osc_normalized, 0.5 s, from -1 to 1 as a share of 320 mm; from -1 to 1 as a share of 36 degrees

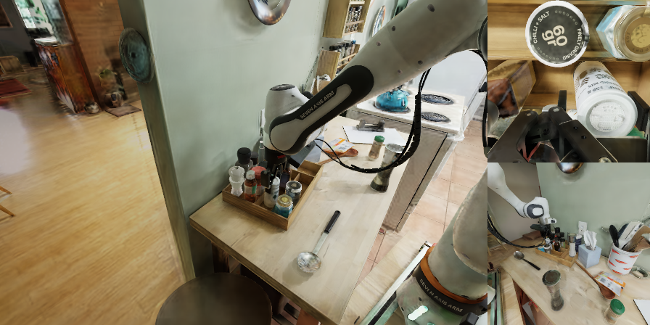R 490 105 92, -1 -1 -100, -35 94 0, 63. Camera 37 566 629, 66 -49 -57, -59 -81 0

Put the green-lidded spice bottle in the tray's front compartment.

[0.001, 0.000, 0.001, 0.004, -0.003, 0.000, -0.44]
